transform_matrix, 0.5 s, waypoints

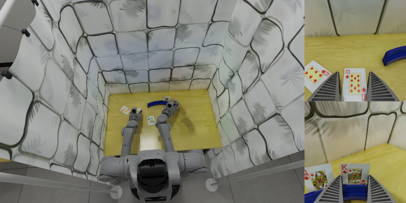R 599 -229 71, 74 -45 -50, -52 -85 0, 59. L 558 119 40, 74 -6 -67, -8 -100 0, 67. Camera -147 -12 1447, 49 -1 -87, -6 -100 -3
right matrix: 0.428 -0.523 0.737 0.599 -0.261 -0.852 -0.453 -0.229 0.865 0.002 -0.501 0.071; gripper: 0.059
left matrix: 0.668 -0.084 0.739 0.558 -0.056 -0.996 -0.063 0.119 0.742 0.001 -0.671 0.040; gripper: 0.067

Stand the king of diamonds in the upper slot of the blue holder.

right matrix: 0.434 -0.517 0.738 0.596 -0.246 -0.856 -0.455 -0.228 0.867 0.016 -0.498 0.070; gripper: 0.071
left matrix: 0.669 -0.084 0.738 0.559 -0.057 -0.996 -0.062 0.118 0.741 0.000 -0.672 0.019
